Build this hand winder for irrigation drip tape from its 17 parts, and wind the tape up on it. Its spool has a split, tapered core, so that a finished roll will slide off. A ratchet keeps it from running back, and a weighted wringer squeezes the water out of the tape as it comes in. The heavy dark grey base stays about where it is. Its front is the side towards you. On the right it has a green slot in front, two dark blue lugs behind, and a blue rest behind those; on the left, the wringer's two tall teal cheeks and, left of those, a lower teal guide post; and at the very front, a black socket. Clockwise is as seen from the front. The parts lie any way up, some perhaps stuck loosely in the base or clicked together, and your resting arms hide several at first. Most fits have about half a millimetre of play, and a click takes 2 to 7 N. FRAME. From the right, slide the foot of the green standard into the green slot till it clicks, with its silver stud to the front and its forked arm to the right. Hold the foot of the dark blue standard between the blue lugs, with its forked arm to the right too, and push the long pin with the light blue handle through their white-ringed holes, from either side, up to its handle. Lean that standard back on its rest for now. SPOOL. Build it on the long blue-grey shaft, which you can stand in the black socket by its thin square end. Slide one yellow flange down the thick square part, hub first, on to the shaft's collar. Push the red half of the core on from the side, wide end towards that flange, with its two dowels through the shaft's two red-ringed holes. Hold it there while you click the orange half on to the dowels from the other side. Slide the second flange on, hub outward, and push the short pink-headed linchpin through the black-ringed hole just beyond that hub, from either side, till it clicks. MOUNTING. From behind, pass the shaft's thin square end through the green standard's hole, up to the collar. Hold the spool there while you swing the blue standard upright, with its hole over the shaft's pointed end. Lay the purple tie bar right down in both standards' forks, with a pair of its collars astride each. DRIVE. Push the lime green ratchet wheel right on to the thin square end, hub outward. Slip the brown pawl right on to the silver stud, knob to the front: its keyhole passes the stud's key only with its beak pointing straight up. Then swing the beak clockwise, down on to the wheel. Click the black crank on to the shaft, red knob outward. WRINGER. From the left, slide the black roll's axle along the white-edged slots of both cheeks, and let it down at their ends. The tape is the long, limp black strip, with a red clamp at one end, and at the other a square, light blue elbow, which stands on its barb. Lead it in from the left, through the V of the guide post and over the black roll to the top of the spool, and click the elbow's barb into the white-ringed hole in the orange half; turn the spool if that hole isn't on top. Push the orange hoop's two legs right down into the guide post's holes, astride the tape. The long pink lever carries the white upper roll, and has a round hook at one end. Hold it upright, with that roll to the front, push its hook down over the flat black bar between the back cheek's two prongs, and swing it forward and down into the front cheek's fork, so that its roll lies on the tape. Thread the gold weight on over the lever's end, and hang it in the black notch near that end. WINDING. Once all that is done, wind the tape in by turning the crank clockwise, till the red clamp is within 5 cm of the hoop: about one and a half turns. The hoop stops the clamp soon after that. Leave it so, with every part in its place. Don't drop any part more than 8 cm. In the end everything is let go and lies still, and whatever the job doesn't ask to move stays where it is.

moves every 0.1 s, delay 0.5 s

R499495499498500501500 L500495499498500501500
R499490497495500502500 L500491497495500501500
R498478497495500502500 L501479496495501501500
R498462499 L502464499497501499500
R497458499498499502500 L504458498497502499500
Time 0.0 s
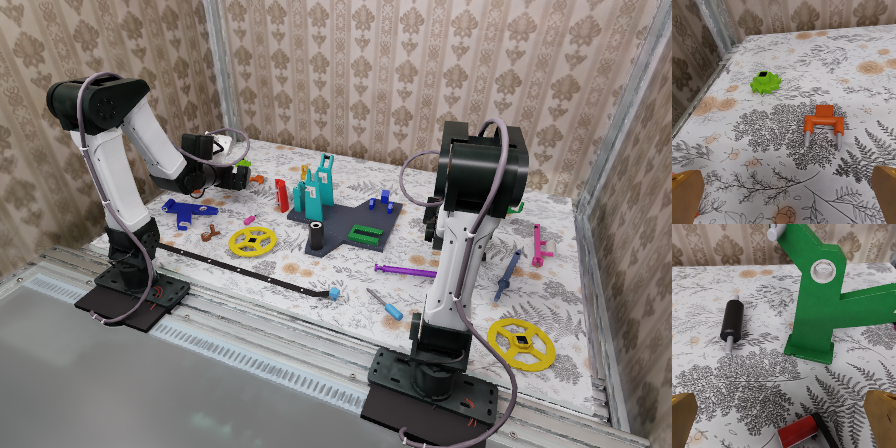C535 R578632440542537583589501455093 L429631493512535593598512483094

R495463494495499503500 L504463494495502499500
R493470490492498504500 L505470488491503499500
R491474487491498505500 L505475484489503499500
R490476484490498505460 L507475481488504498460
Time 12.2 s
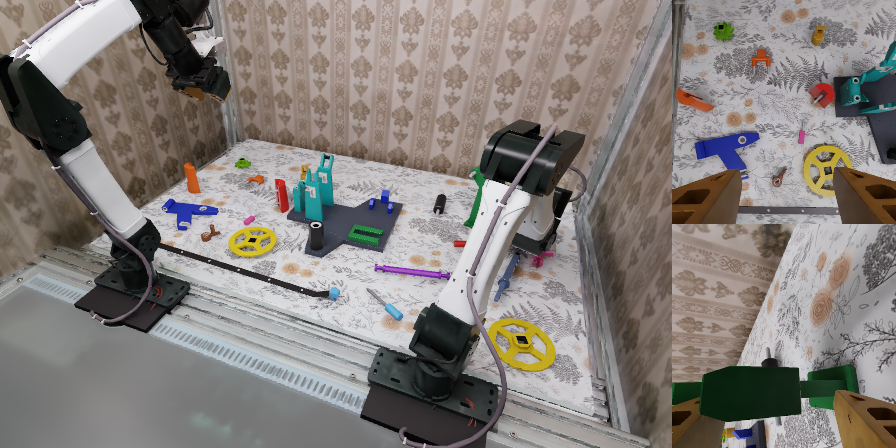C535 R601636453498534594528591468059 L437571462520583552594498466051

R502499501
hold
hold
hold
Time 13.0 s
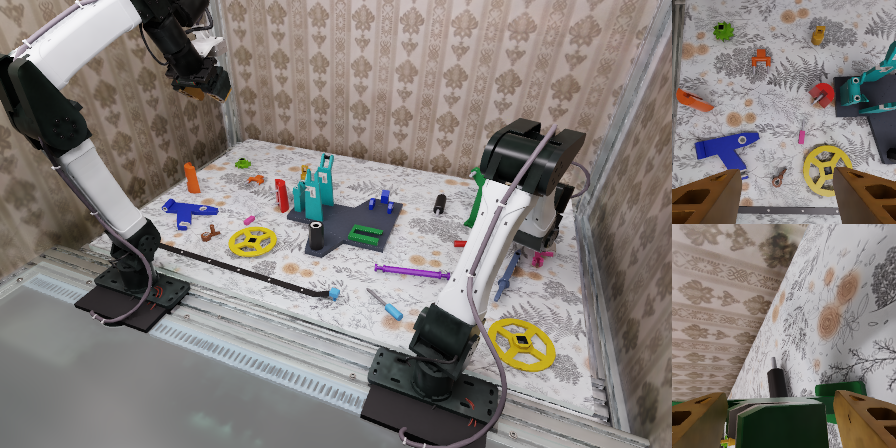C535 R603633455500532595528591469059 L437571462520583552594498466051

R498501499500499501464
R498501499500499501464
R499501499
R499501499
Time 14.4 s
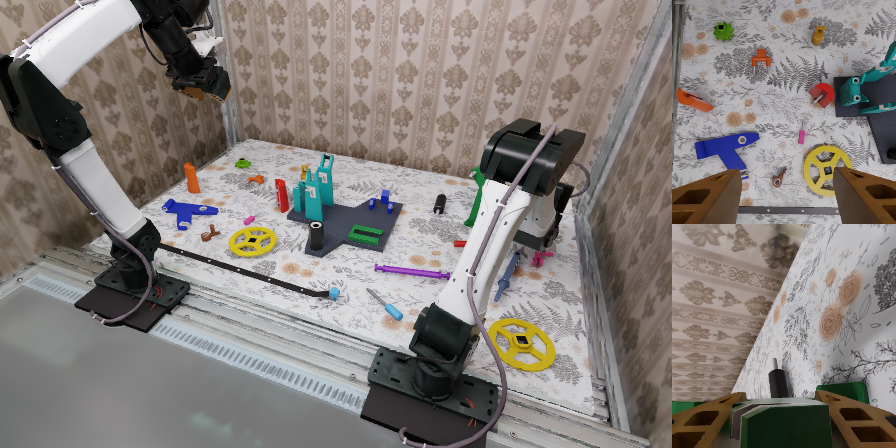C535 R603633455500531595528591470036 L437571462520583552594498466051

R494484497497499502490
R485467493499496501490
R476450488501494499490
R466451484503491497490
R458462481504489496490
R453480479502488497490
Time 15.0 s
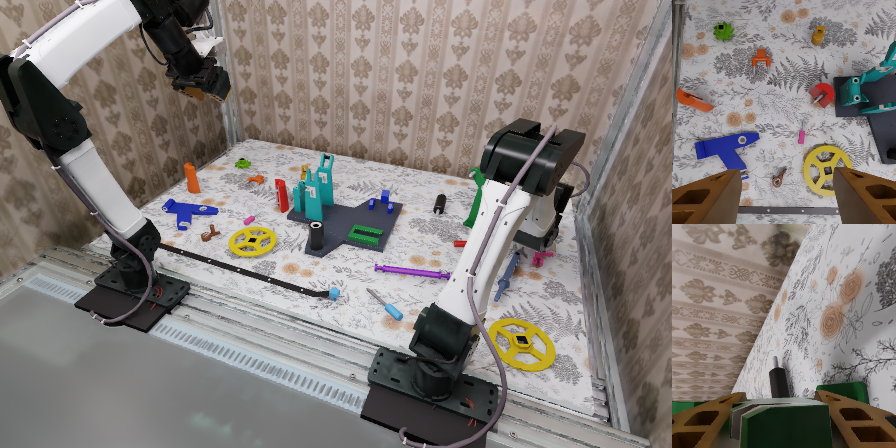C535 R603633455499532595528591470036 L437571462520583552594498466051

R463492485500491498490
R463491485501490497490
R462485484503490496490
R455484480504489495490
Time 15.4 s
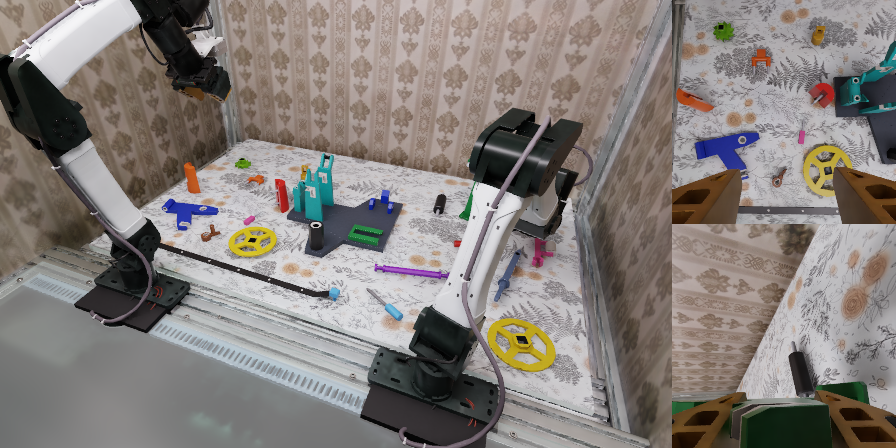C535 R597623452494532595527592470036 L437571462520583552594498466051

R465483486504490495490
R465482487506491494490
R464482485507491493490
R462483483507492493490
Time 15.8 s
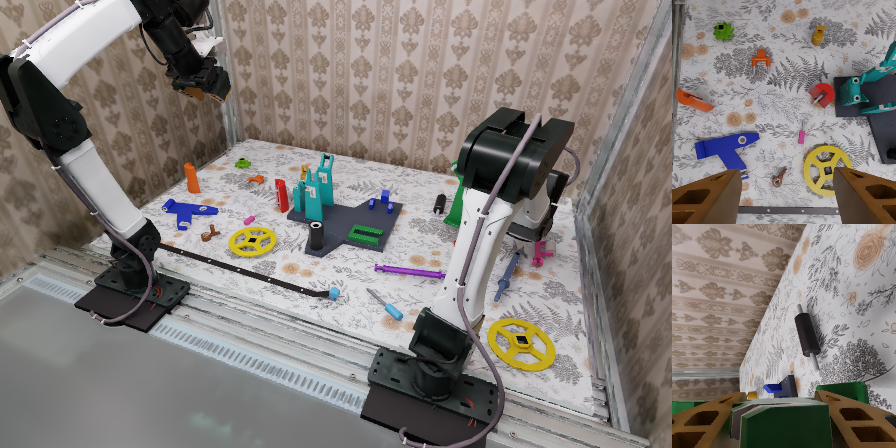C535 R586624446486534593526592470036 L437571462520583552594498466051

R459485487507491492490
R460489492507492492490
R460494493507492493490
R473493496507495493490
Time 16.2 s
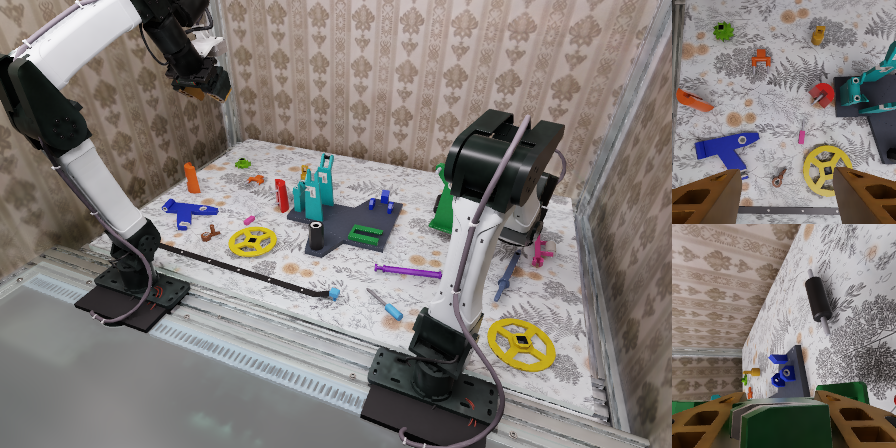C535 R576623441479534592528592473036 L437571462520583552594498466051

R483492500507498494490
R488491504507500494490
R487492505507500494490
R488495505506501495490
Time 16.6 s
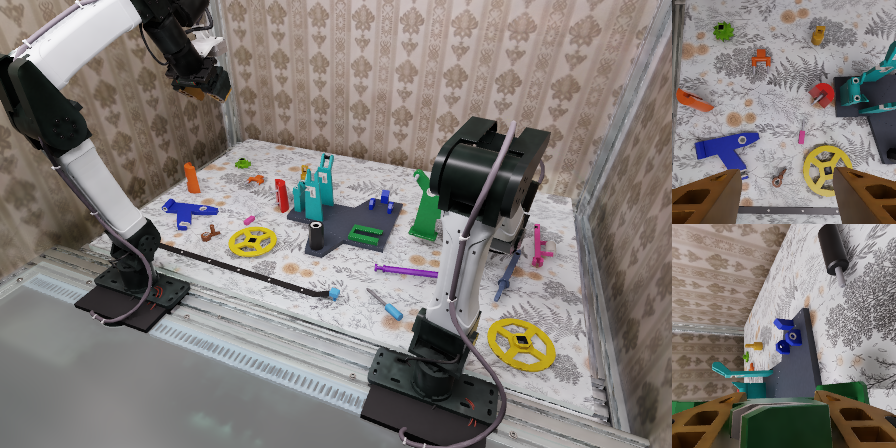C535 R562624435470534589531592476036 L437571462520583552594498466051

R495494504505502496490
R497495504505503496490
R498497504504503497490
R495499503503502497490
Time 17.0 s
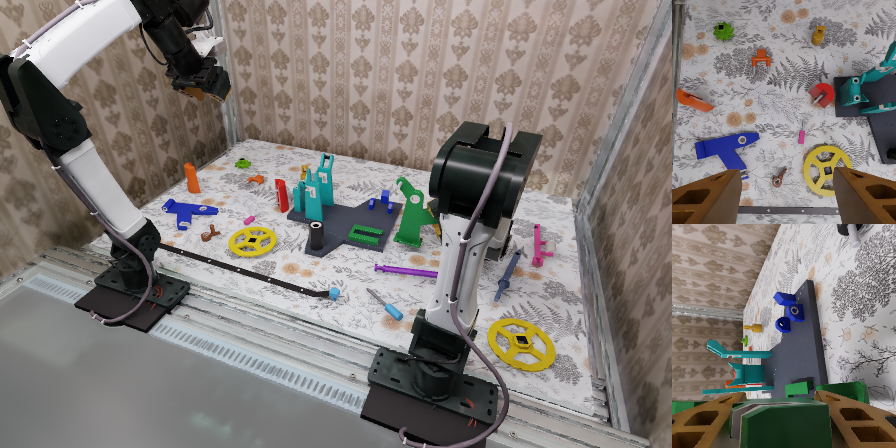C535 R554626434465533588533592478036 L437571462520583552594498466051

R496499503503502497490
R496497503504501497490
R495497502503501497490
R496496502503501497490
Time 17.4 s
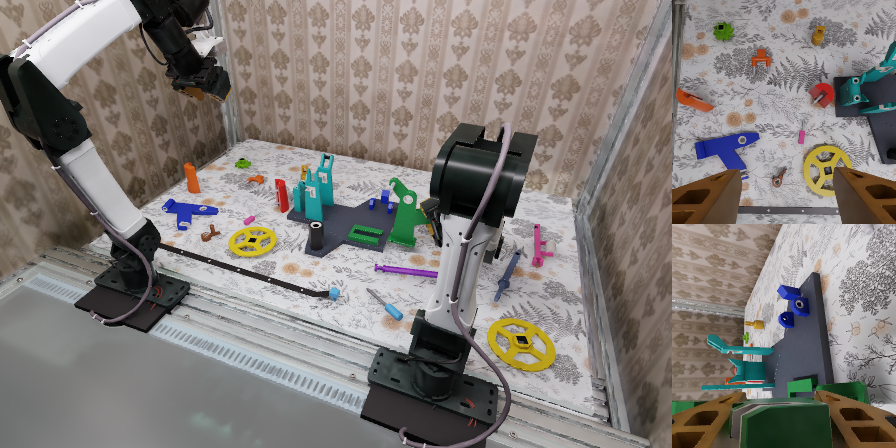C535 R551627435465532588534592480036 L437571462520583552594498466051

R498495502504501497490
R501494502504502497490
R502494502504502497490
R501494502504502497490
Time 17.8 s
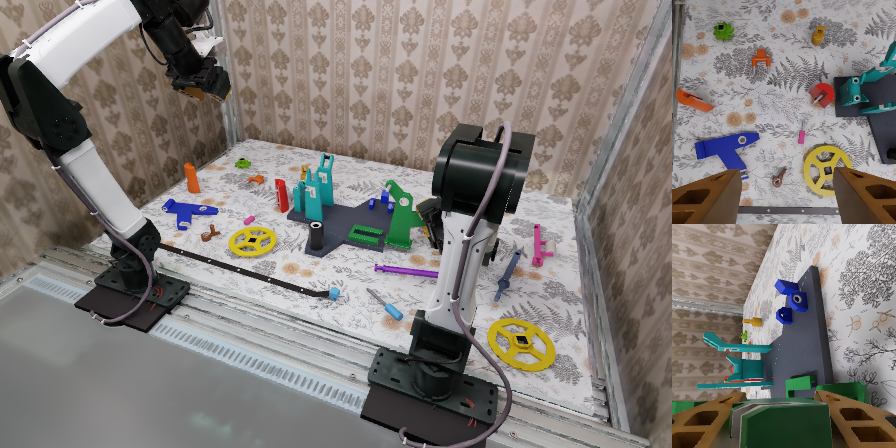C535 R549629435465533588533592479036 L437571462520583552594498466051

R501494502504502497490
R501494501503501497490
R501495501502501498490
R501495501
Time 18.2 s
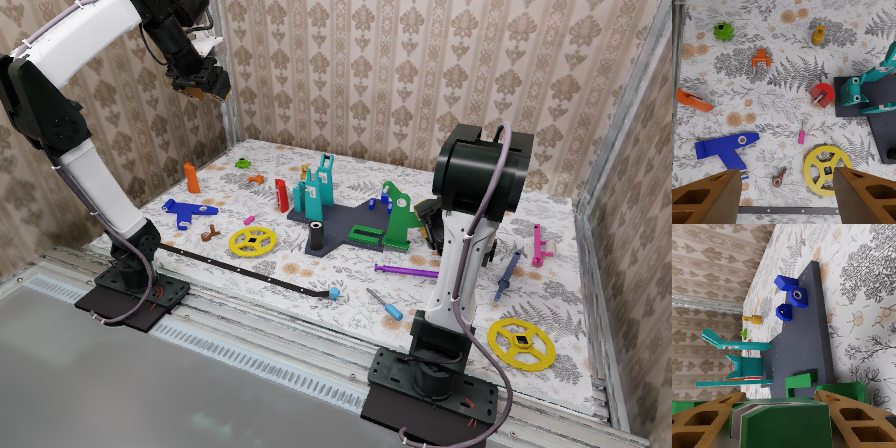C535 R548629435464533587533592479036 L437571462520583552594498466051

R501495501
R500495500
R500495500
R500496500
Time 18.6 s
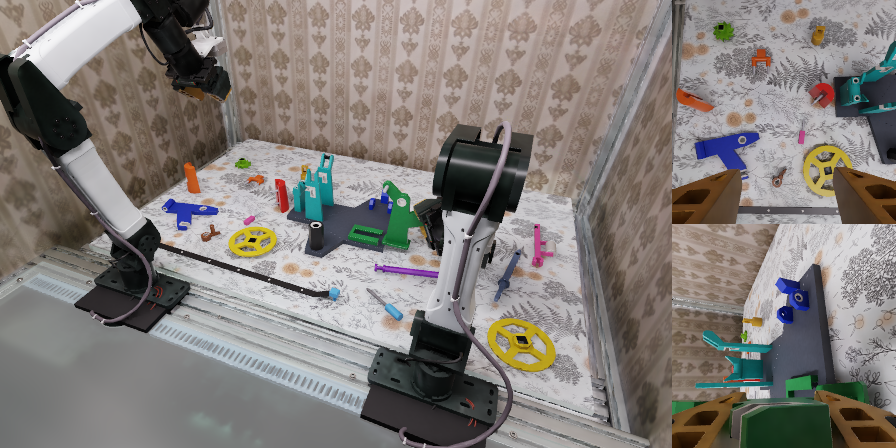C535 R548629435465532588534592480036 L437571462520583552594498466051

hold
hold
hold
R499502501501500499490
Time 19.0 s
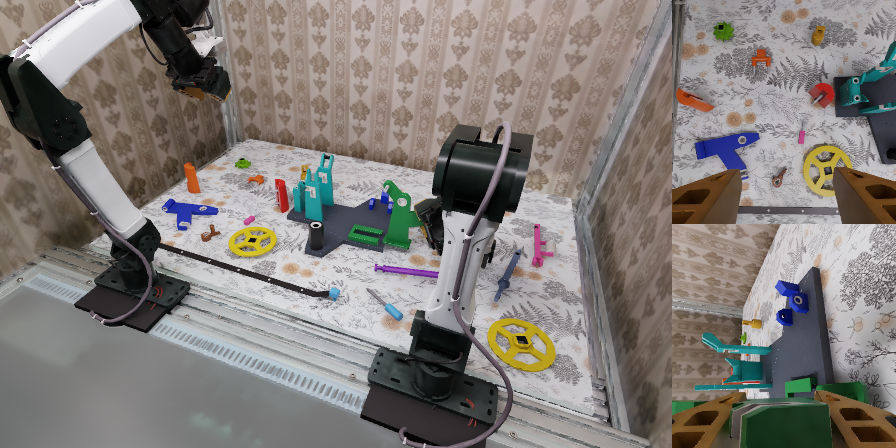C535 R549628435466532589535592480036 L437571462520583552594498466051

R498503502
R496505502
R495508501
R496510500498500501490
R499511500497500501490
R500510500497501502490
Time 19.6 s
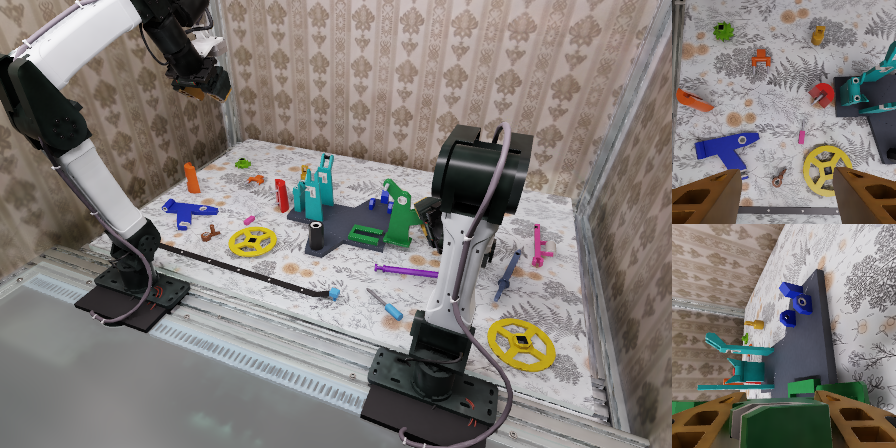C535 R548627435466531589536592482036 L437571462520583552594498466051

R501510500497501502490
R501510500497501502490
R501510500497501502490
R501508500
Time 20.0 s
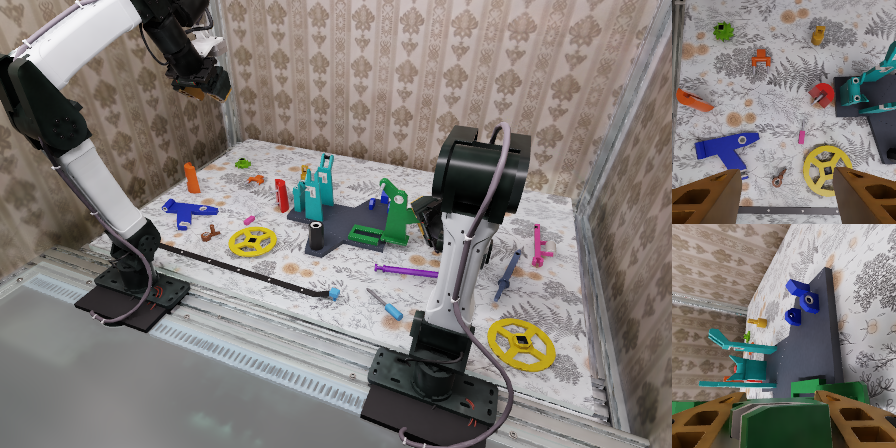C535 R547627436466529589537591484036 L437571462520583552594498466051

R500504500
hold
hold
hold
hold
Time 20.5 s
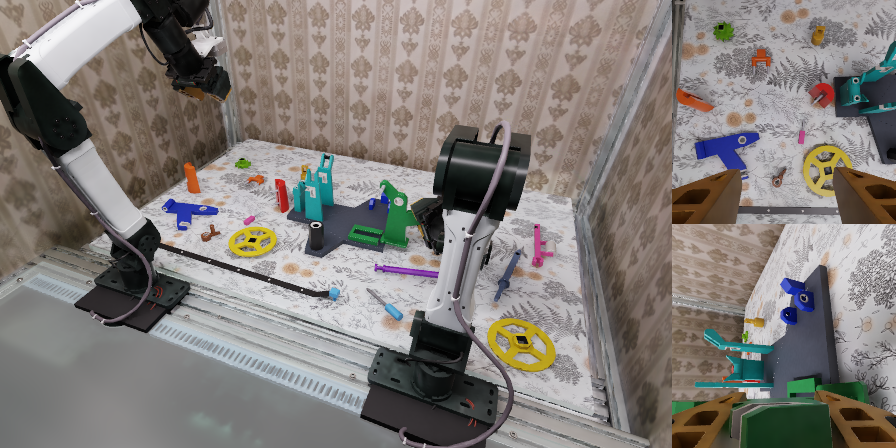C535 R547629436466531589536591482036 L437571462520583552594498466051

R500500501
hold
R499500502
R498499502
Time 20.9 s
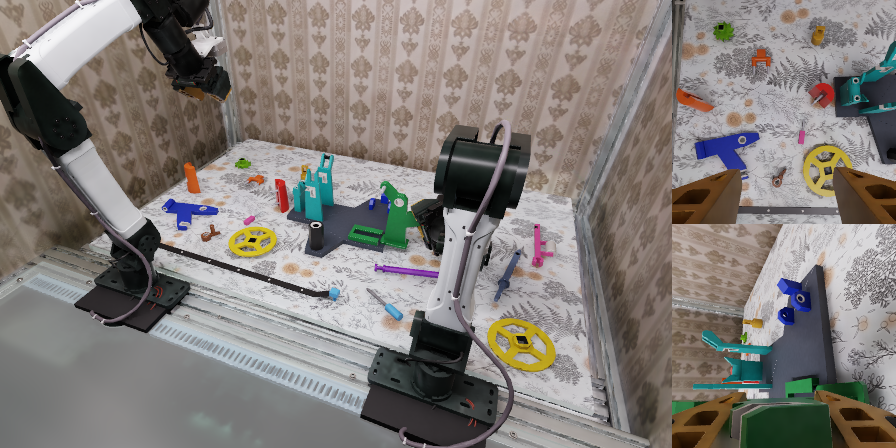C535 R547629436466531589536592482036 L437571462520583552594498466051

R497499503
R498498503
R497498502
R496499502
R497499501
R498499500
hold
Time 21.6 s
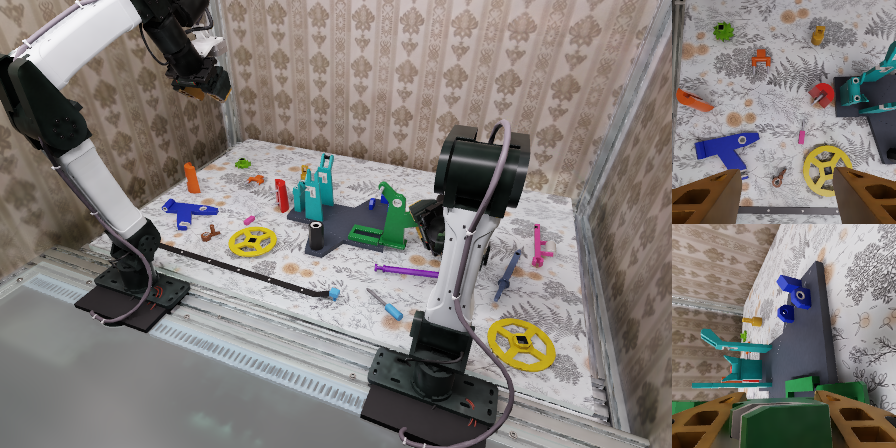C535 R546630436466532589536592481036 L437571462520583552594498466051

hold
R500499500500500500508
R501499500
R500499501
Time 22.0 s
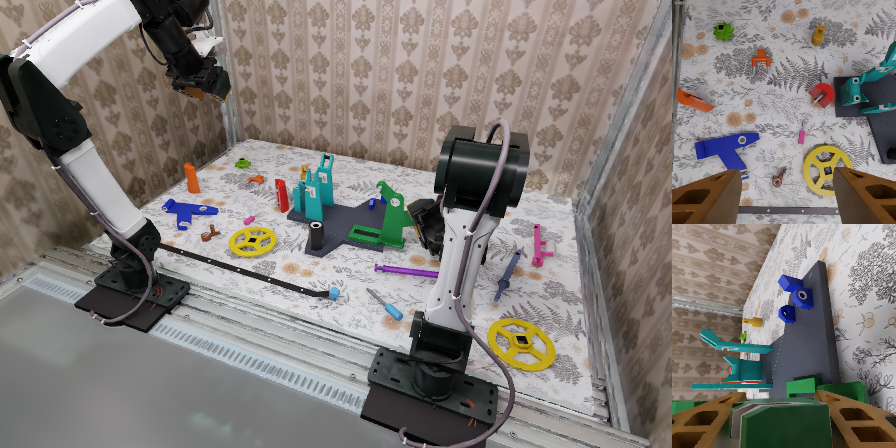C535 R545629437467531589536591481036 L437571462520583552594498466051

R499498502
R498498502
R497498503
R495498503
R494498504
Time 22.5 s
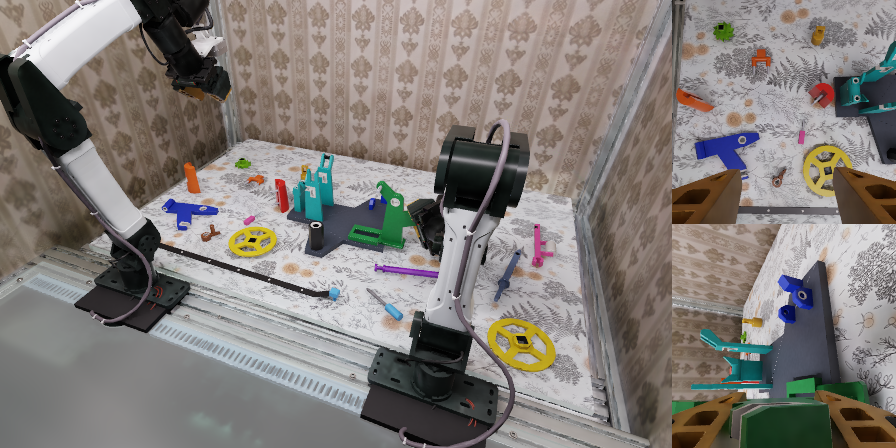C535 R545629437467532589536591481036 L437571462520583552594498466051

R494498504
R494498504
R494498504
R494498504
R494498504
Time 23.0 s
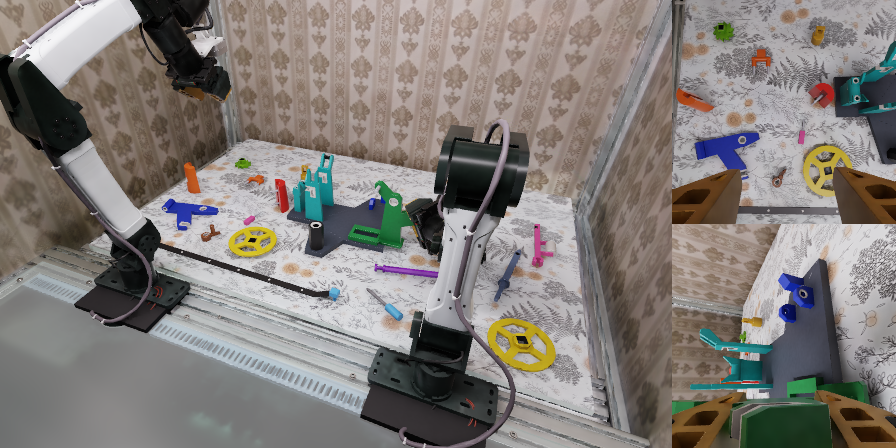C535 R544630437467532589536591481036 L437571462520583552594498466051

R494498504
R493499504
R492499503
R493499502
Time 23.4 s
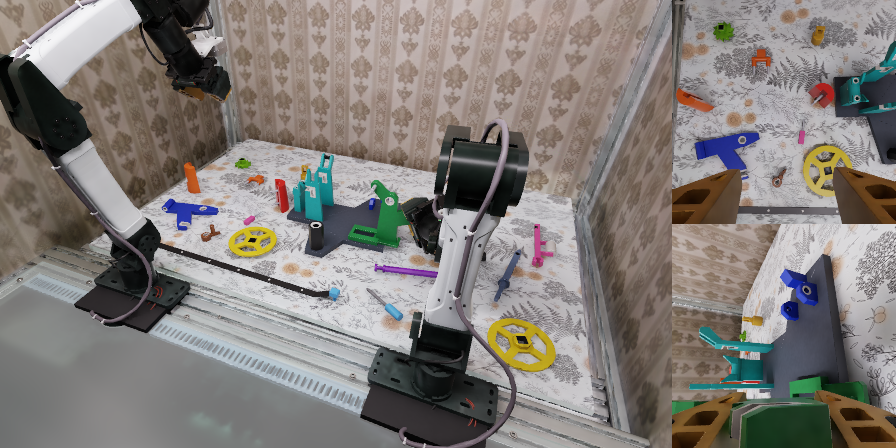C535 R542630438467532589536591481036 L437571462520583552594498466051

R496499501
hold
hold
hold
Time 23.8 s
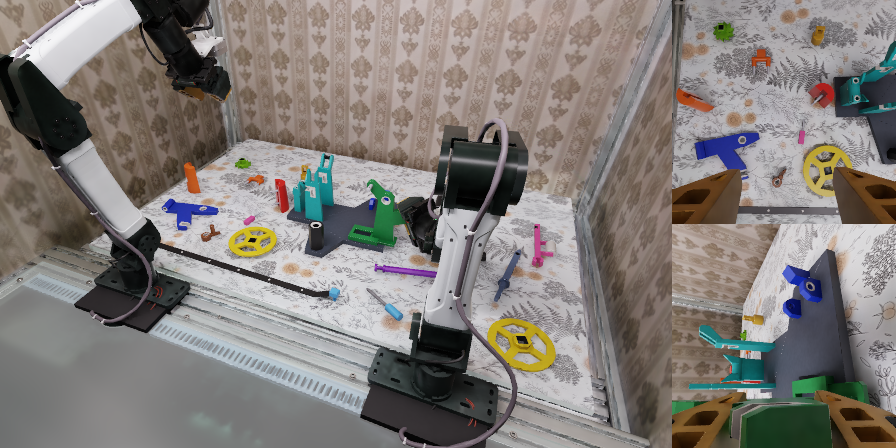C535 R540629439467532589537591481036 L437571462520583552594498466051

R499500500500499501515
R499500500500499501515
R499501500500499500509
R499503499
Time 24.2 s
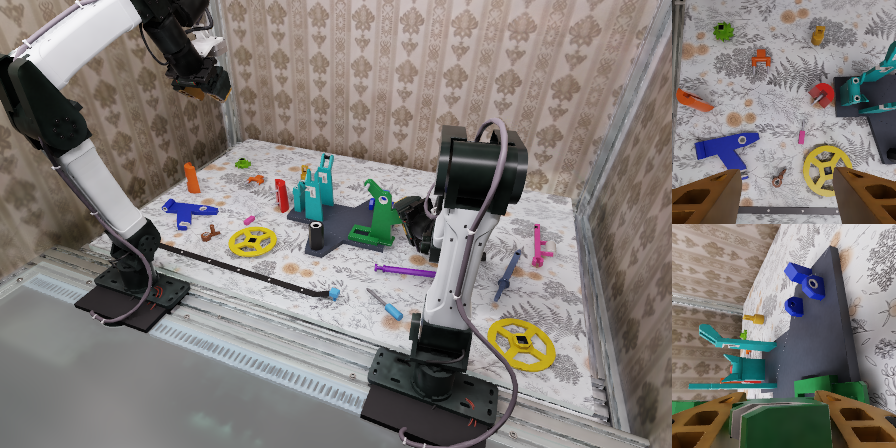C535 R539629439467532589536591481036 L437571462520583552594498466051

R499503499
R499503499
R500503499
R500503499
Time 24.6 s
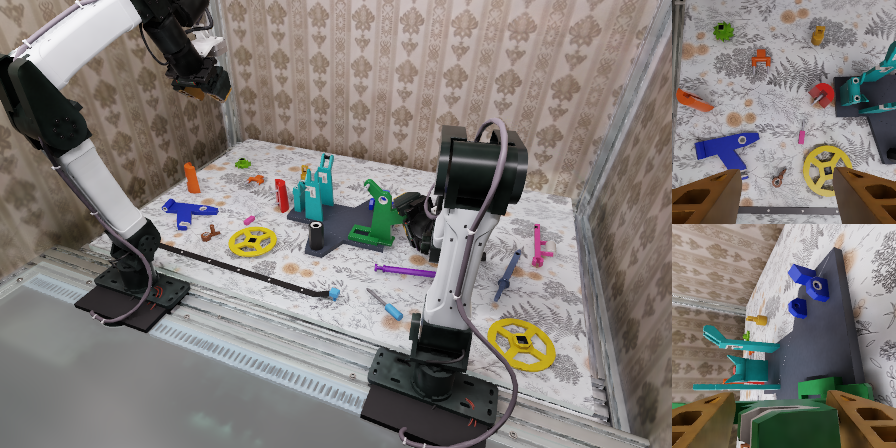C535 R539628439467531589536592482050 L437571462520583552594498466051

R500503499
R501502499
R501502499
R500502499
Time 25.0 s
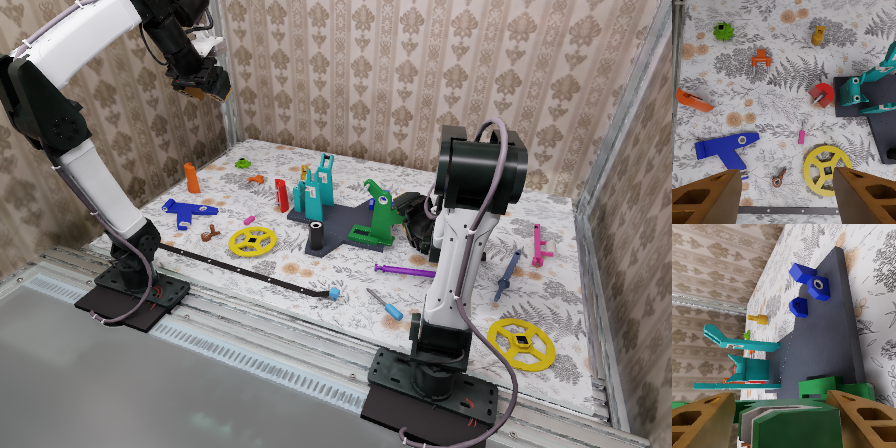C535 R538629439466530589536592482050 L437571462520583552594498466051

R501502499
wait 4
R502498488499498501500
R503497475497497501500
R505495466497497502500
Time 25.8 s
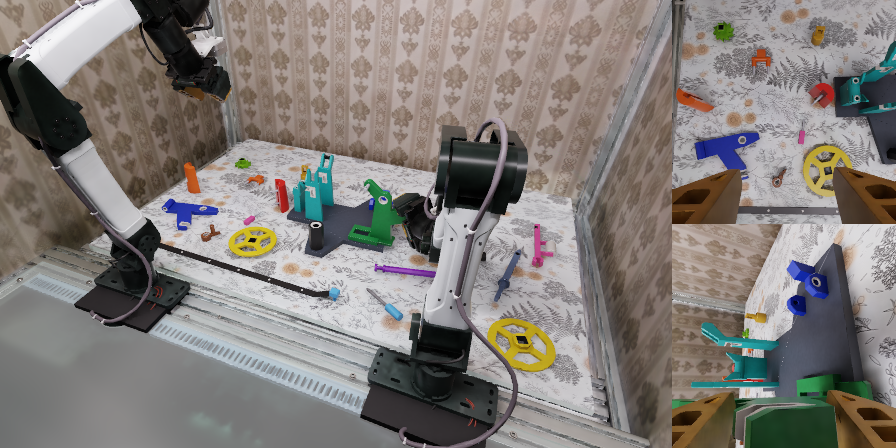C535 R538629439466531589536591482050 L437571462520583552594498466051

R507492464497497502500
R512493465497499500500
R516495464497502499500
R515495468499504492500
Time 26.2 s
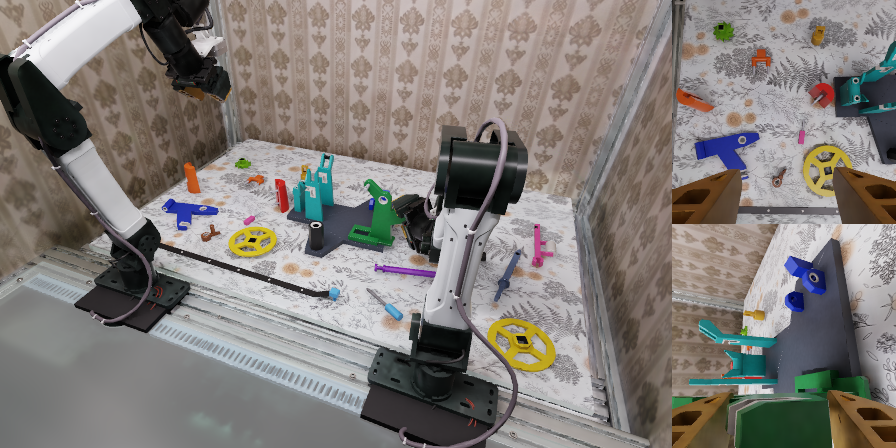C535 R538630437465533588536591480050 L437571462520583552594498466051

R511496473500506487500
R501501486500505482500
R497507495499507479500
R494516502497508478513
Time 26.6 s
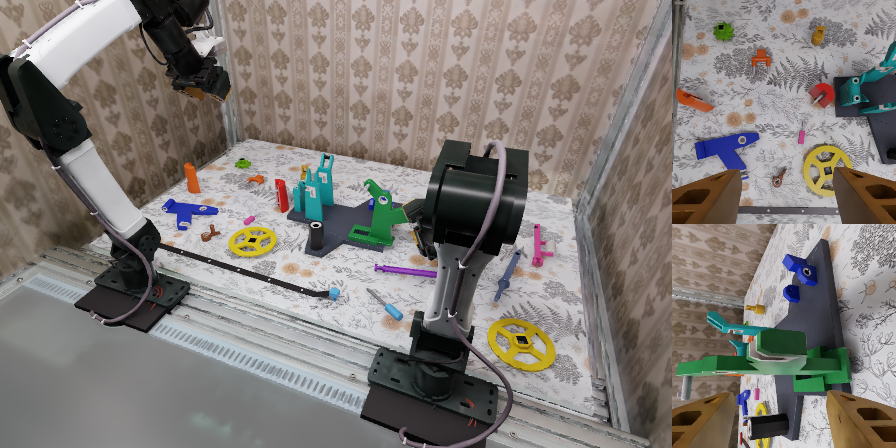C535 R543626427466533588536591480050 L437571462520583552594498466051

R494518505497509477513
R500514507498511477507
R504508509501513476500
R505503510503514476500
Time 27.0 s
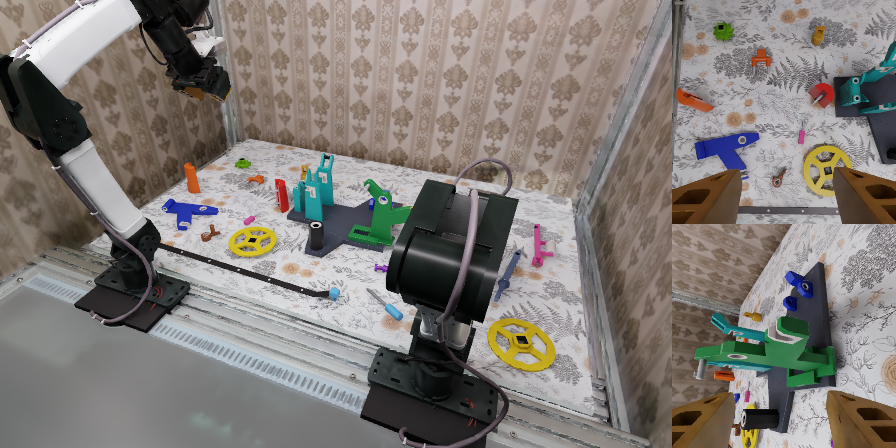C535 R546623421474533591547586482050 L437571462520583552594498466051

R505501511504514476500
R505497512506514476500
R505495514507514476500
R504494514507514476500
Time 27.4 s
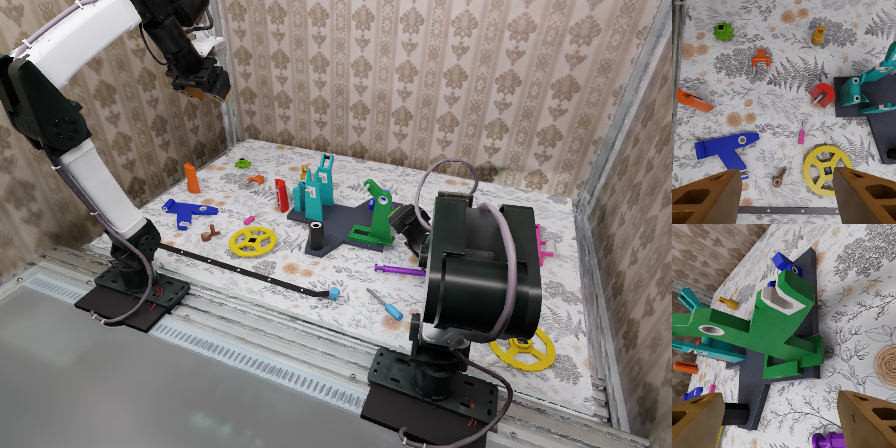C535 R539629421481542589563574479062 L437571462520583552594498466051

R503492514508514476500
R502489515509514475500
R500486517510514475500
R497484519511514476500
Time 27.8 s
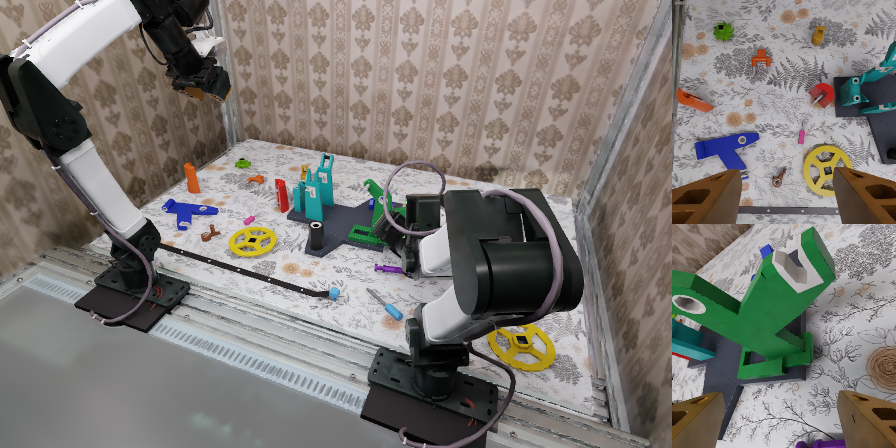C535 R535634423494546588578558475062 L437571462520583552594498466051

R495484520511513476500
R495484520511512479500
R497485519511511483500
R501482515511510489500
